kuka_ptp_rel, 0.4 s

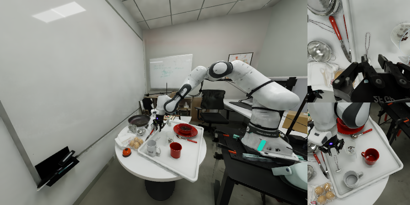R joints -5 47 14 -97 -7 149 -70, 688 117 114, 9 12 -99, -99 15 -7, 35. Camera 356 768 585, 48 -84 -26, -87 -49 -3

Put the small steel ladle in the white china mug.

PTP_REL {A1 3.26, A2 4.30, A3 -2.87, A4 4.94, A5 -1.81, A6 -1.82, A7 2.81}
GRIP(34.0)
